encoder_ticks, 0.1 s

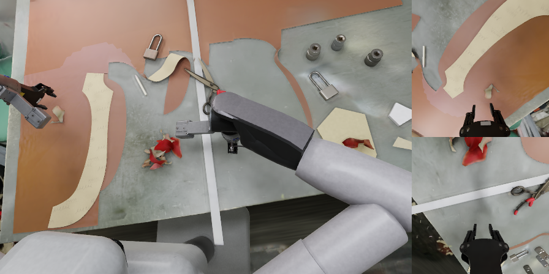R joints 107 52 -110 -115 26 64 64, 367 -180 64, 8 -4 -100, 99 -8 9, 36. L joints -118 61 129 -74 -3 -31 -68, 495 430 92, 19 1 -98, -75 65 -14, 43. Camera 148 -206 852, 28 14 -95, 4 -99 -13
3262,2644,801,739,2339,2775,2778,36,703,2744,3512,1205,2014,1691,1278,43

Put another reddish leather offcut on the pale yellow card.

3295,2549,767,771,2575,2826,2601,36,703,2744,3512,1205,2014,1691,1278,43
